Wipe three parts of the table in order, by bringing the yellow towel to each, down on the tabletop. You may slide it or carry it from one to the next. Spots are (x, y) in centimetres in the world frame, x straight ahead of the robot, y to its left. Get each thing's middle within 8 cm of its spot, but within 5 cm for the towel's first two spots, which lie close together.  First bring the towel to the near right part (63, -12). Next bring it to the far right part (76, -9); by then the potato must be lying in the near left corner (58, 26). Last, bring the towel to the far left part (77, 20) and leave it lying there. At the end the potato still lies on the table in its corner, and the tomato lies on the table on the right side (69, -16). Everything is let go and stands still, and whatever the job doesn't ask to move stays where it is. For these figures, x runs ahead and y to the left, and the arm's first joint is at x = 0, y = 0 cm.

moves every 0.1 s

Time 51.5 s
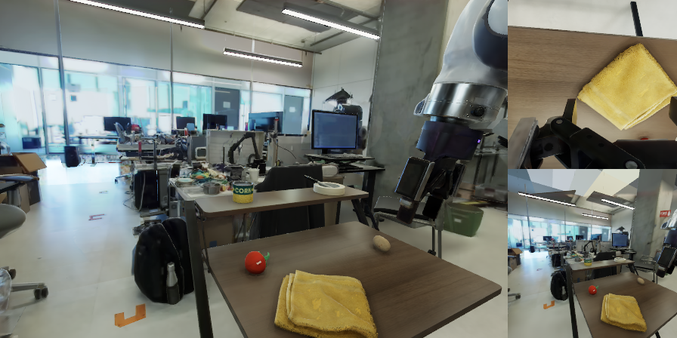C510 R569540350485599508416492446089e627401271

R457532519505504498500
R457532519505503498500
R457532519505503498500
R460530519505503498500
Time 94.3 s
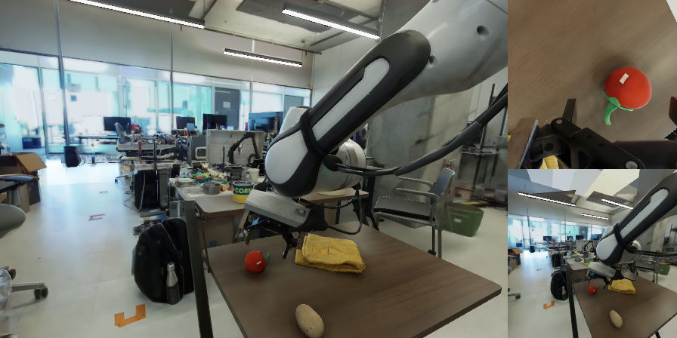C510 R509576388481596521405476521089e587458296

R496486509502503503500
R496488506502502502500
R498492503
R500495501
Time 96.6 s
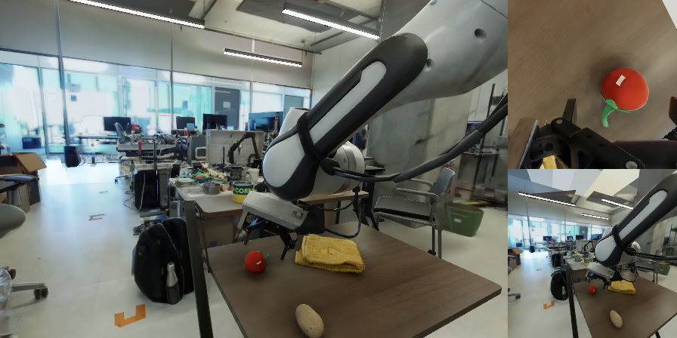C510 R508577388480596521406475523089e586460295

R489526510
R489524511
R490518511
R491516512
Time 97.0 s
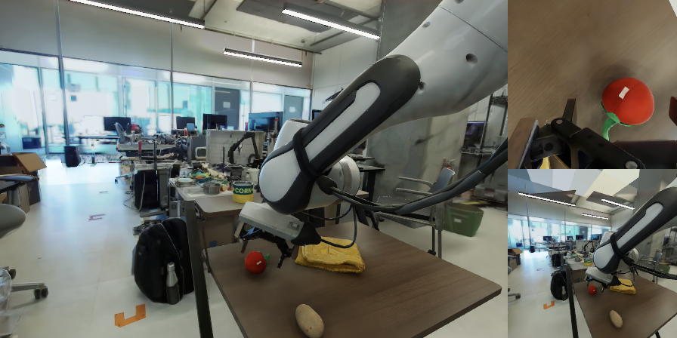C510 R506582388480596522406475522089e586465295

R492515512
R493516512
R494517511
R495517510
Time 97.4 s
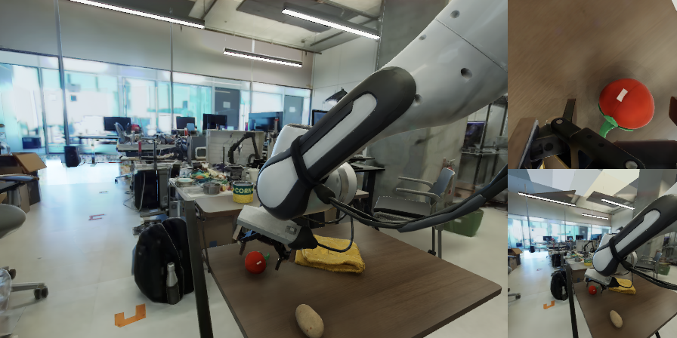C510 R505584390479595522406474522089e586468296

R496514508499501500460
R496511507499501500460
R497509507499501500460
R497507507499501500460
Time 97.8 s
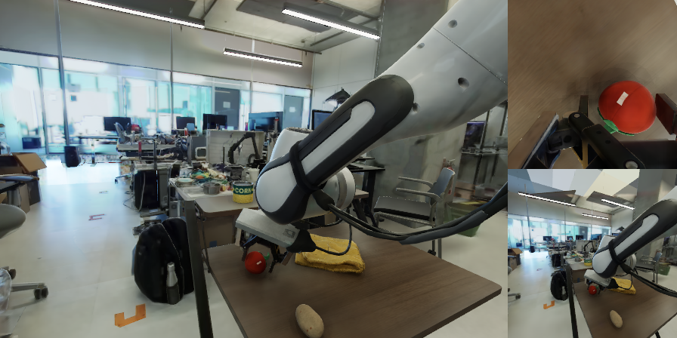C510 R505586390479595523406474522063e586471296

R498507506499501500460
R499508506499500500460
R497506507500500500460
R496503506500500500460
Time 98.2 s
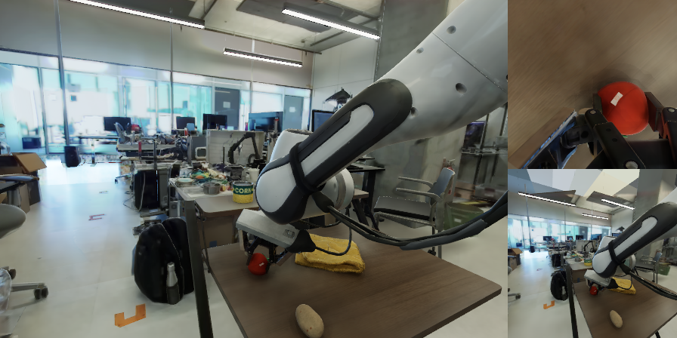C510 R505587391480596521406475523044e586472297

R496503505500500501460
R496503503501500501460
R497503503
R497503502
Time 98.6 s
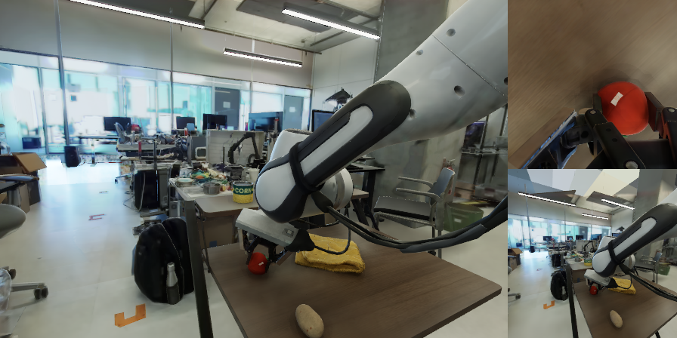C510 R505587391480596521406475523044e586473297

R497503502
R497503502
R497503502
R497503502
R497503502
R497503502
R497503502
R497503502
R497503502
R497503502
R497503502
R497503502
R497503502
R497503501
R497503501
R500486502501497499490
R504470503501495498490
R517451506501491496490
R529434508501488495490
R540435507501488494490
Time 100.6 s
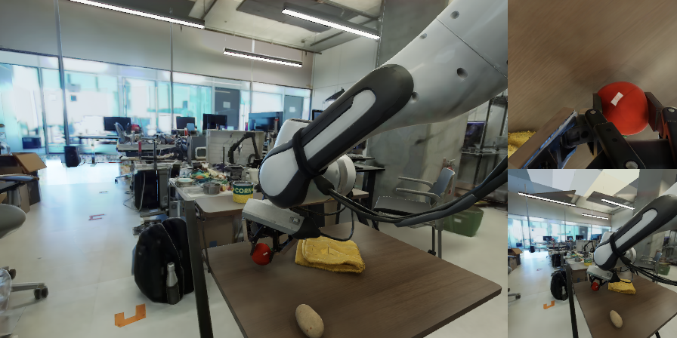C510 R507582394480596521405476519044e587469298

R547442504500488494490
R551454500500488494490
R538468495500490495490
R537476494500490496490
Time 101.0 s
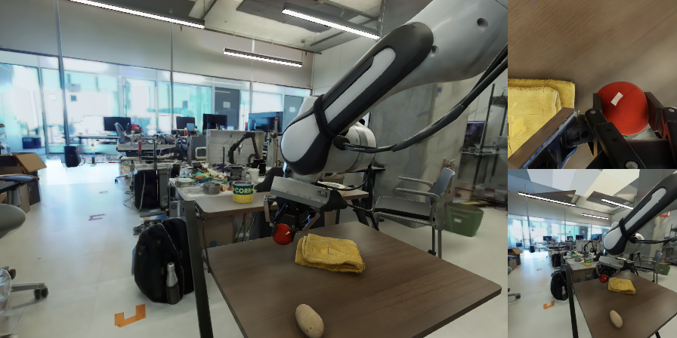C510 R521570399484597520403481512044e592455299

R538481495500490496490
R542482498501489496490
R532482499501491498490
R533480501502491499490
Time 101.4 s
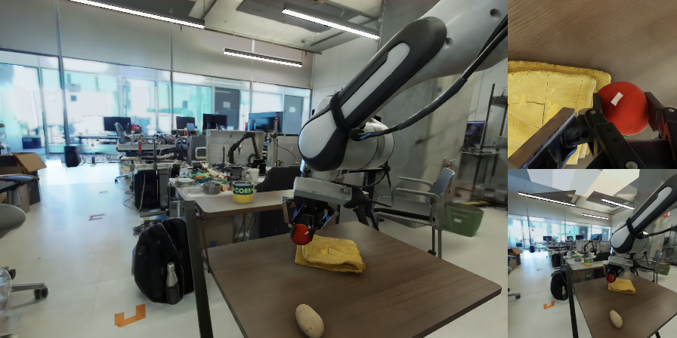C510 R534570400487598517401486506044e596450301

R534480502502491499490
R539480504503490498490
R529480502503491499490
R530481503504491499490
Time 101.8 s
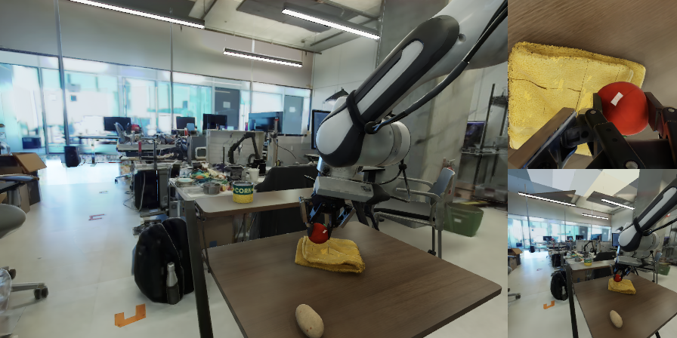C510 R546570402489598515401489501044e600446303

R532481504504490500490
R537482505504490499490
R529481504504491500490
R530481505504491499490
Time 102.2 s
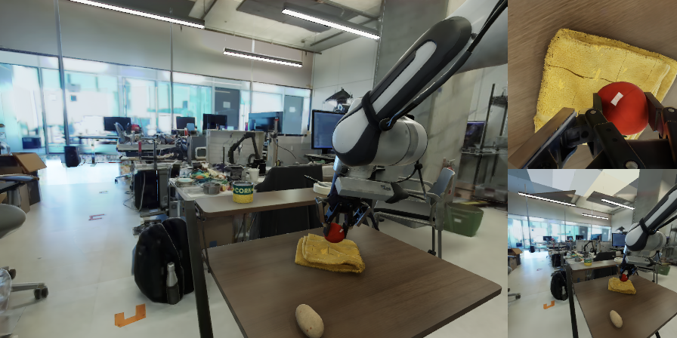C510 R557570404491598515400491496044e604443305

R532480505504490499490
R537481506504490499490
R527481505504491500490
R530481505504491499490
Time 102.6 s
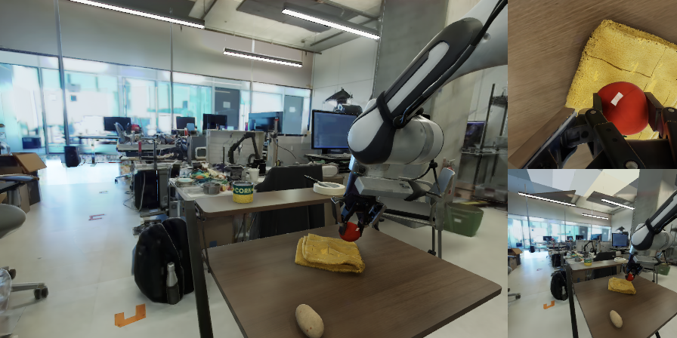C510 R569570407492599514401493490044e609441306

R531481506505490499490
R536481507505490498490
R527482506505491499490
R529482506504491499490
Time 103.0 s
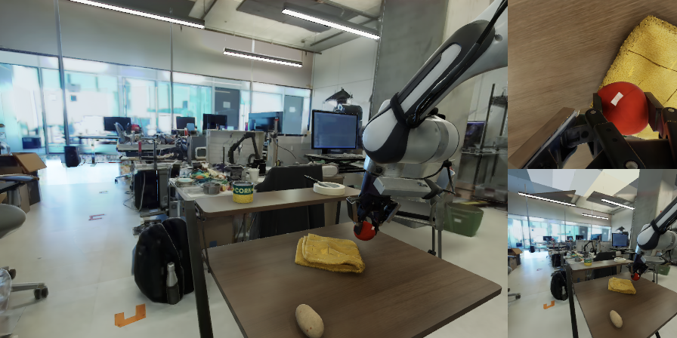C510 R580570409494599514401496485044e613440308

R531482507504490499490
R537482508504489498490
R528481507504491499490
R529485507505491499490
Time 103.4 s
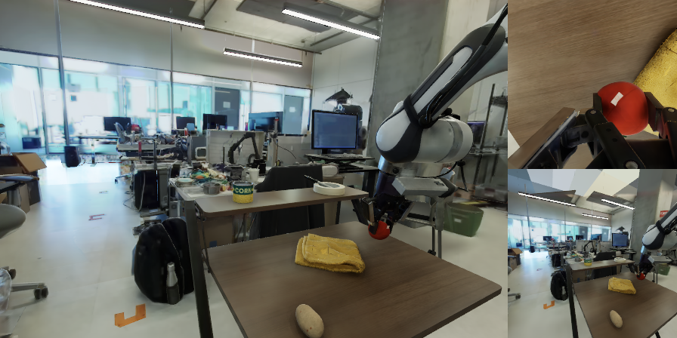C510 R590570411495599514402498480044e617439310

R530488507505490498490
R535491508505488498490
R525490507504490498490
R523498508504492499490
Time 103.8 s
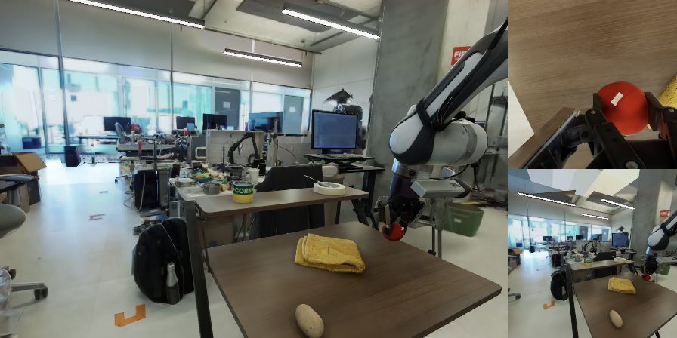C510 R602571413497599513403500474044e622439312

R521507509505492499490
R522514510505493499490
R517513511505493500490
R511515512505494500490
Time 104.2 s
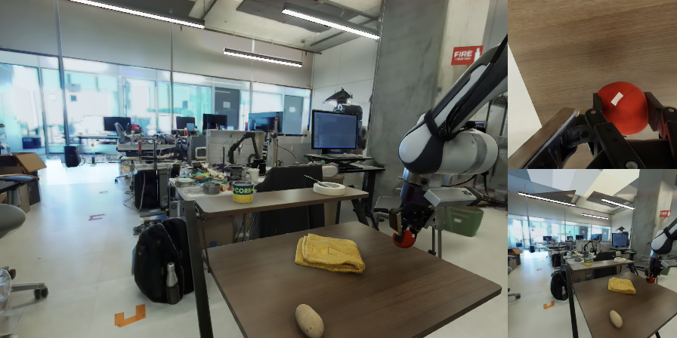C510 R610577413497599512404501471044e625441314

R505513513506495500490
R500511515506495500490
R498510515506496500490
R497507515506496501490
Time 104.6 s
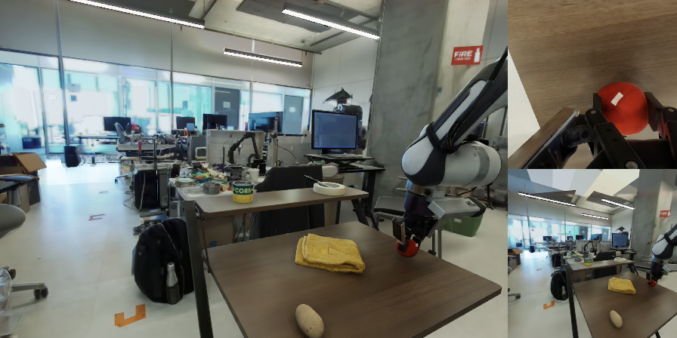C510 R613584413498599512404501471044e626445316

R496501516506496501490
R496499516506496501490
R496497516506496501490
R496498515505496501490
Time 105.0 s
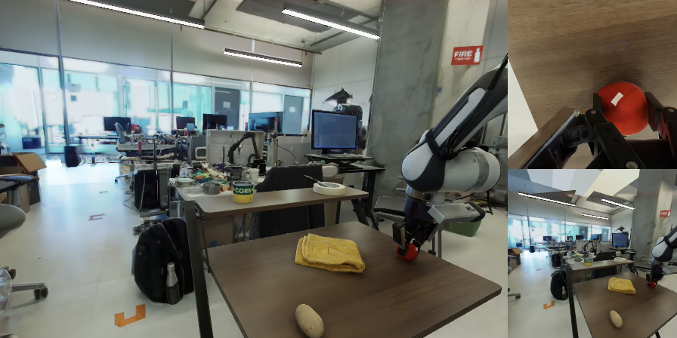C510 R613586413497599513404501471044e626447317

R496500514505496500490
R496502514505496500490
R496502512505496500490
R496502511505496500490
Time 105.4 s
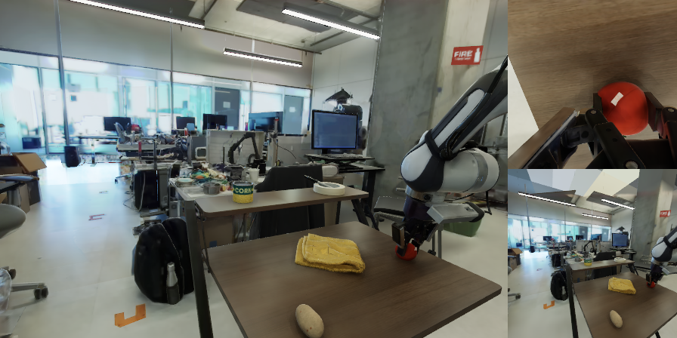C510 R613586414497599513404501471044e627448317

R497502510505496500490
R497502510505496500536
R497502510505496500536
R497502510505496500536
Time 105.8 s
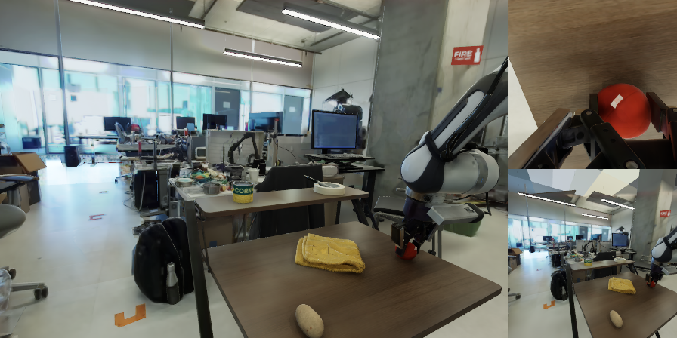C510 R613588415497599514405502470055e627449317

R496500509504497500529
R497495509503497500520
R497491507502498500511
R499491504
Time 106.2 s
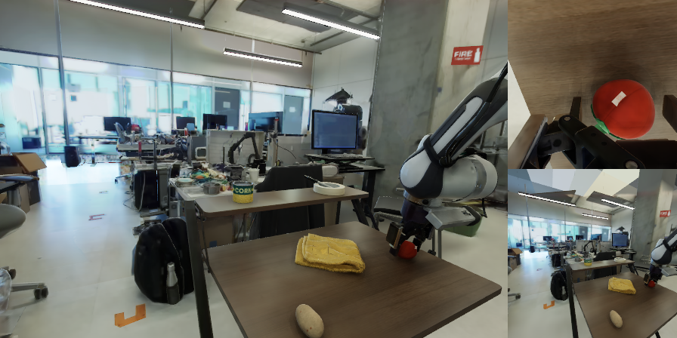C510 R613588417497598517406503467080e627450318

R500493500
R500496497
R500497496
R500497496
R500497496
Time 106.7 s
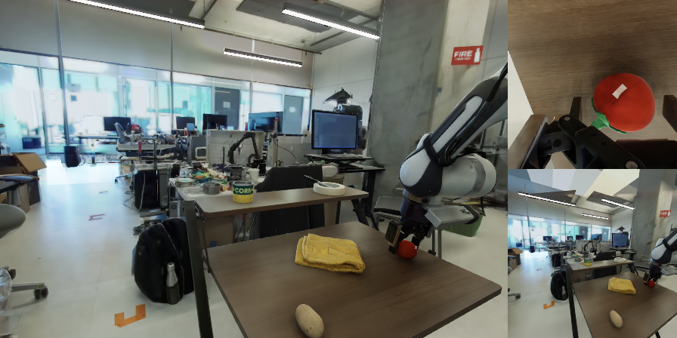C510 R612588418497598518406503467080e627450318

R501497496
R501498495
R501499495
R501499496
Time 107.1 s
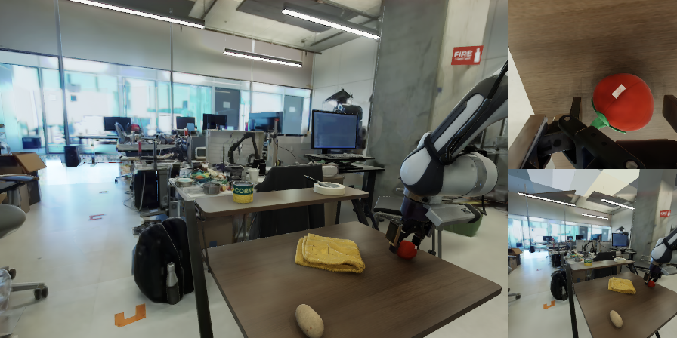C510 R613587417497598518406503467080e627450318

R500500498
hold
hold
hold
R496485500500499501500
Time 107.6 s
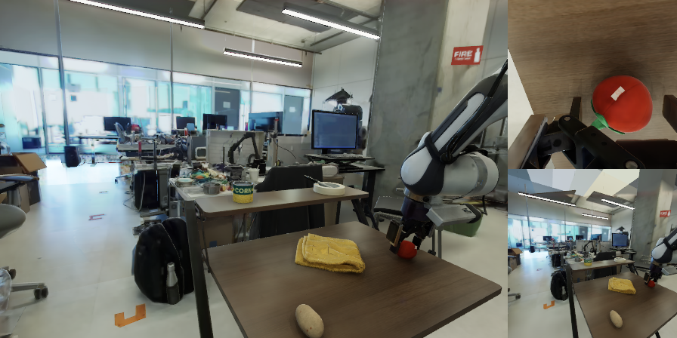C510 R613587417497598517406503467080e627449318

R492470499
R483452498500497501500
R475440495499495501500
R466447492499495501509
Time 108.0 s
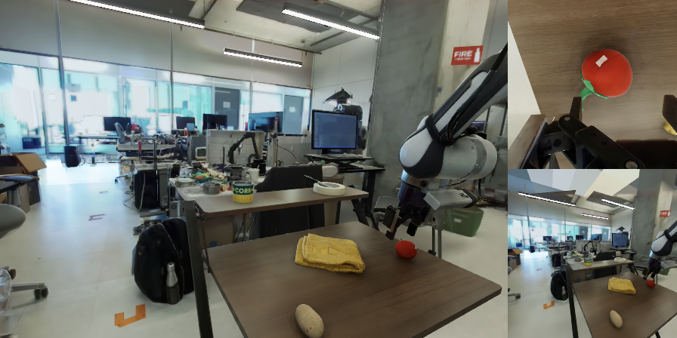C510 R607575418494598519407502465080e627442315

R459459489499495500509
R458473488499495500508
R457488489499496499500
R456497491
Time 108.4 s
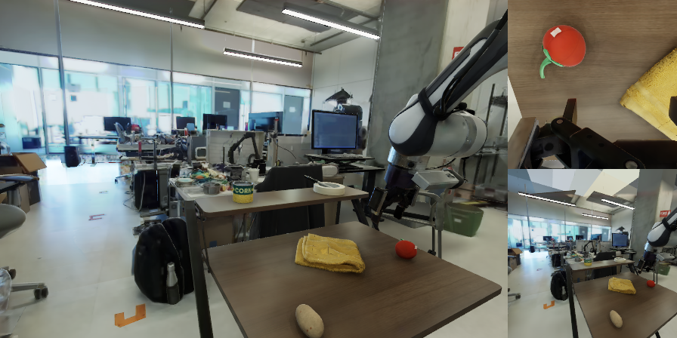C510 R594565416492598519409501458089e623436310

R456501494499499499500
R455503497499499499500
R453504500500499500500
R453505503500499500500
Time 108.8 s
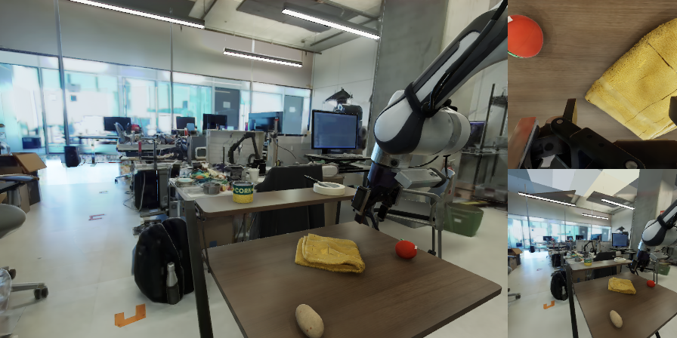C510 R581564412491598518411500455089e618436308

R453512505
R456517506500499499500
R461520508
R467521509500500499500
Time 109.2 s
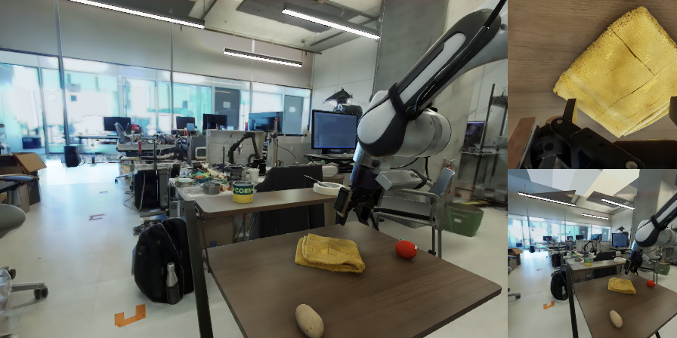C510 R570565410490598518412499452089e614438308

R476518510
R481517510
R484516510501501500500
R484516509
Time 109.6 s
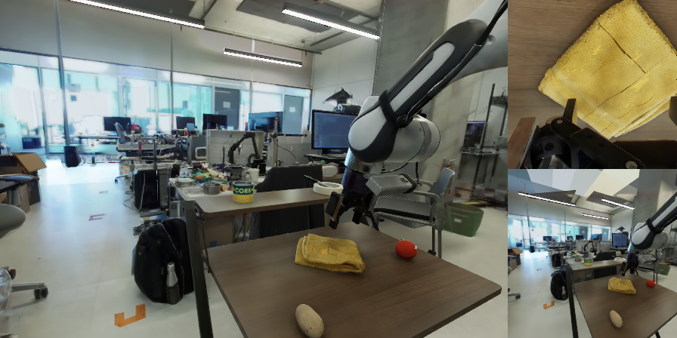C510 R564568411489598517413499451089e611443309

R485516508
R485515508
R485515508
R485515508
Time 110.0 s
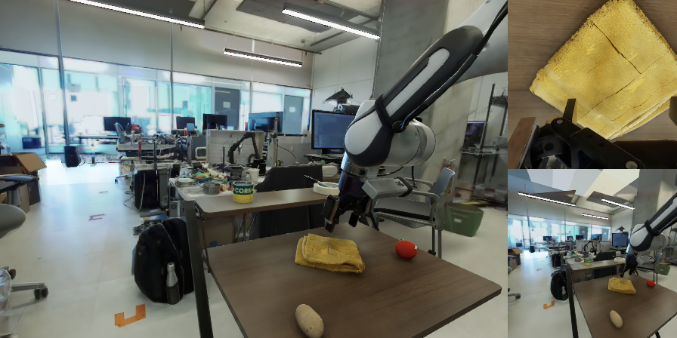C510 R562570410489598517413499450089e610445309

R485514508501501499500
R488512508
R490511508
R493509508
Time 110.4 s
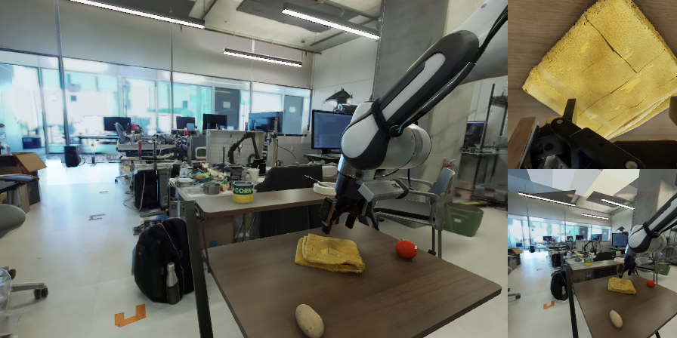C510 R560571411489598518414499450089e609446309

R494509508
R494508507
R494508507
R495507506
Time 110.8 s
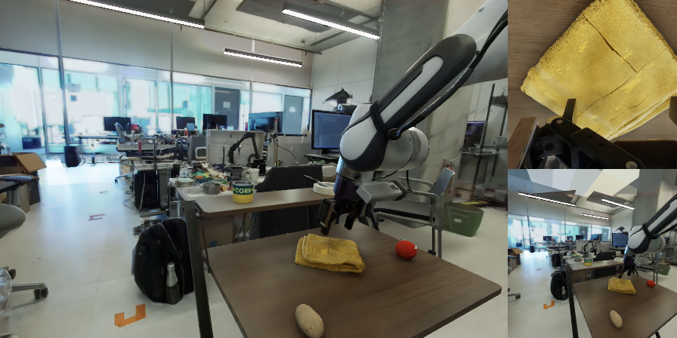C510 R559573411489598518413499451089e609448310

R496505506
R498501505
R500499504
R501497502
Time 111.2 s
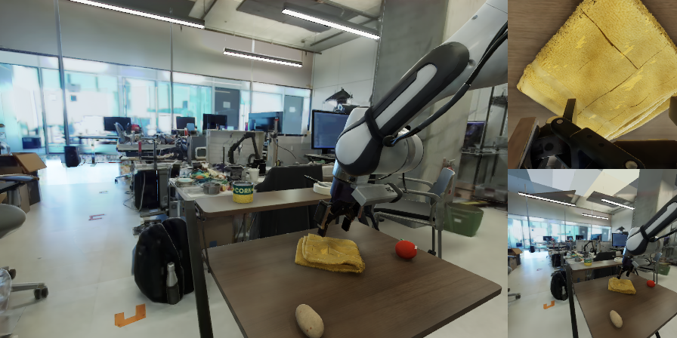C510 R558574412490598518413500451089e608450310

R502497500
R502498499
R501499498
R501499497
R500499497
R500499497
R500499497
R501499497
R501499497
R503510503
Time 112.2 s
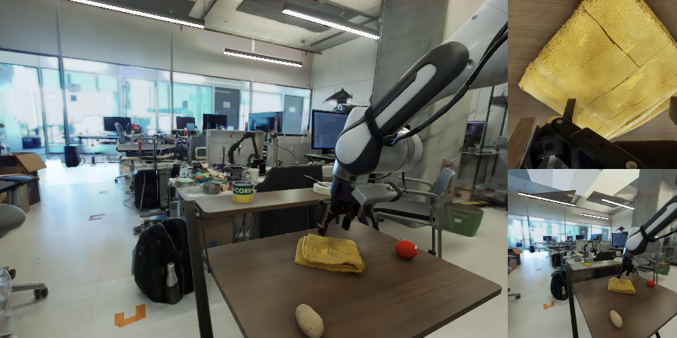C510 R558574413490598518413500451089e608451310

R505520509
R506532512
R505541516
R502541516
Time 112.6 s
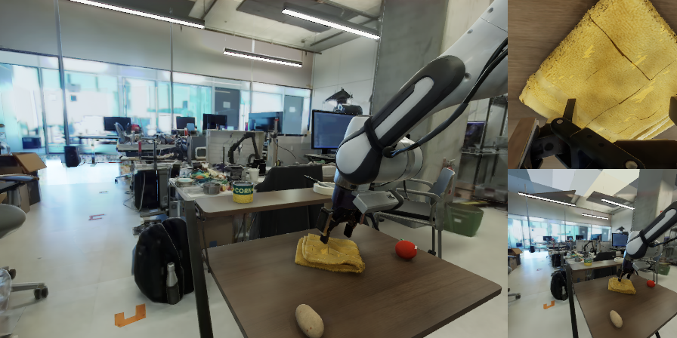C510 R561581413492598517412501452089e608455311

R499536515
R496530514
R495525514502499503500
R495517514502499503500
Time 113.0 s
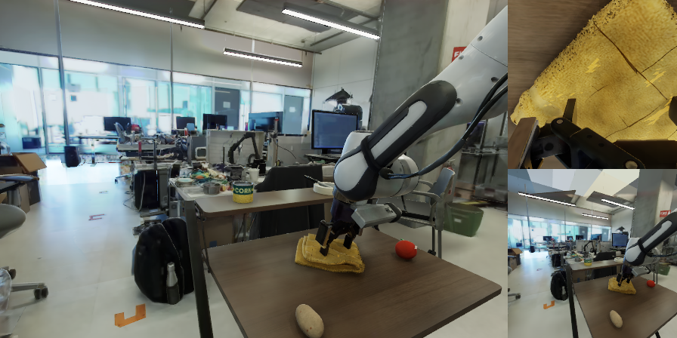C510 R561589414492598516412501452089e607462313

R496511513502499503500
R496508512502499503500
R497508510502499503500
R483508502501499503500
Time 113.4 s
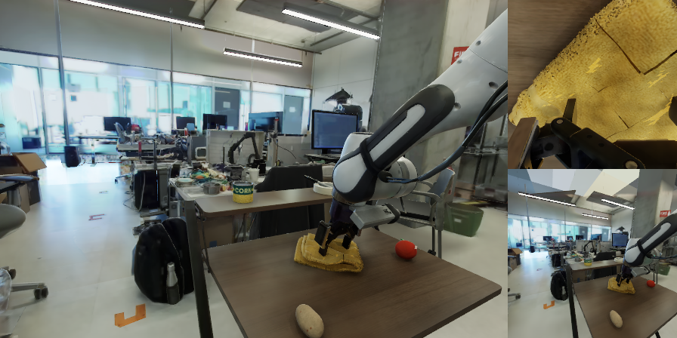C510 R560589415492598517412501452089e607464313

R470508495501499503500
R471508494
R464508489
R459508486
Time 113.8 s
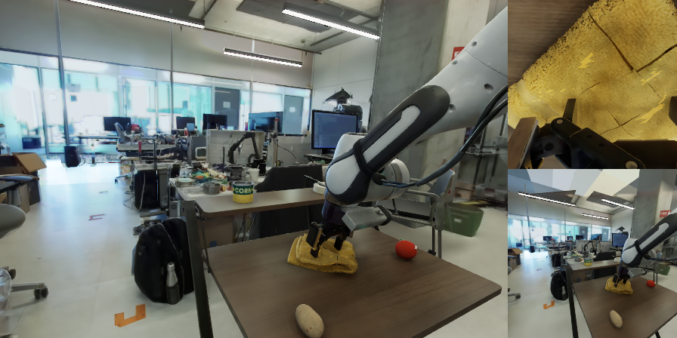C510 R553590412490598517413500450089e605465312

R462507486
R459508484
R459508483
R465507486
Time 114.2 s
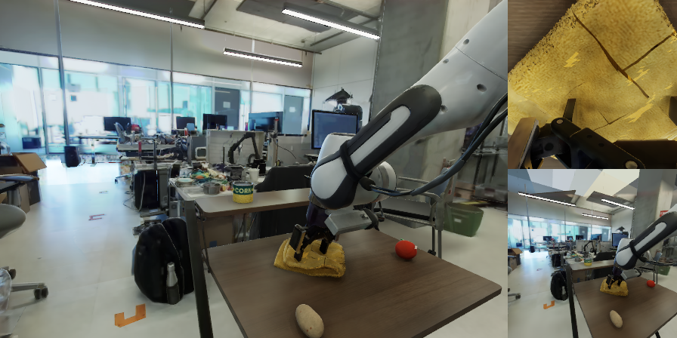C510 R540590407488598517413499450089e600467309

R465507486
R468507487
R471508488
R476508490
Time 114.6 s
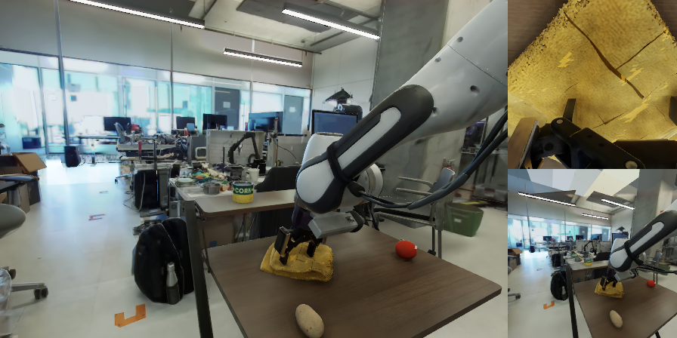C510 R531590402488598517413499450089e596469306

R480508493
R483508494
R486508495
R488508496
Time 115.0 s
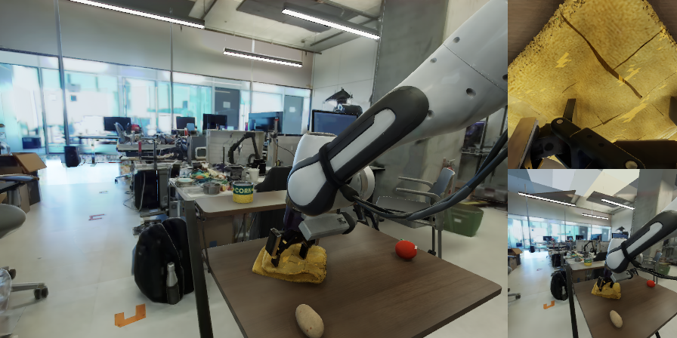C510 R526590400488598518413499450089e594470305

R489508496
R490508496
R490508496
R490508496
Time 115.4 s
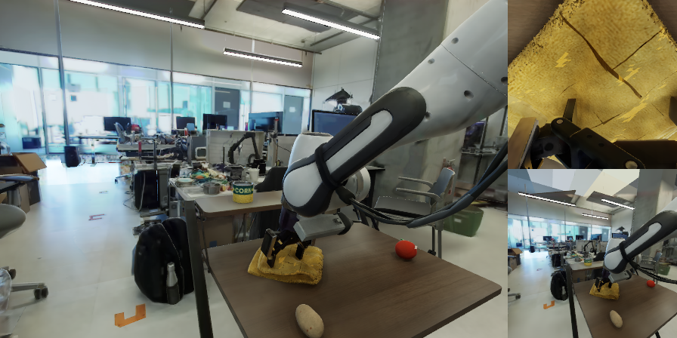C510 R523590399488598518413498450089e593472304

R493508497
R496508498
R498508498
R499508499
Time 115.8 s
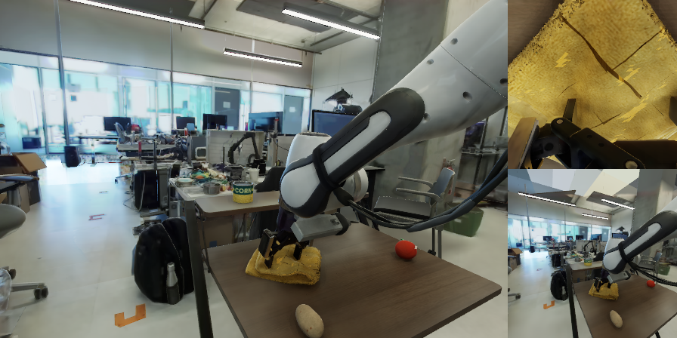C510 R522590398488598518413499450089e593472304

R499507499
R499507499
R499507499
R499507499
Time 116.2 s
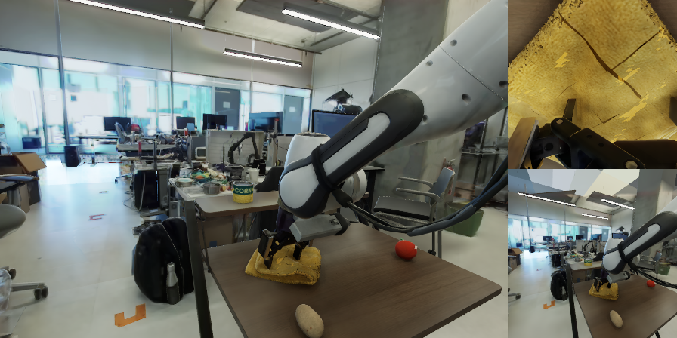C510 R522590399489598518413499451089e593473304

R500506498
R500506498
R501506498
R501506498
R501506498
R501506498
R501506498
R501506498
R501492498
R501477498
R501457497
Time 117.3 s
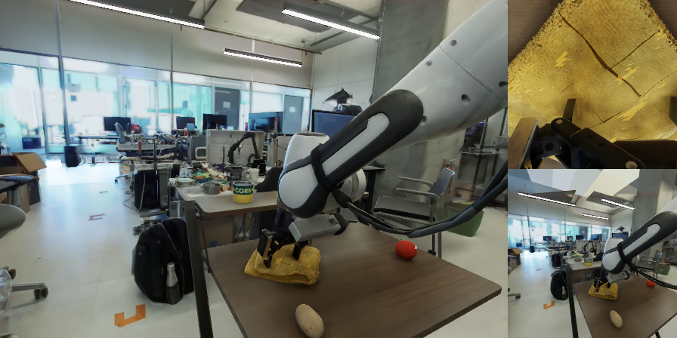C510 R521589399489598518413499451089e592472303

R503437496
R509423490
R516417483
R525418472
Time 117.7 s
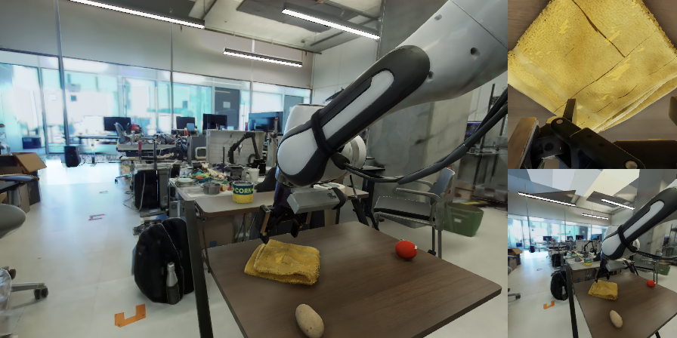C510 R519572400488597520413499451089e593461301

R525441471498500498500
R530445465498500498500
R531453464
R531453464
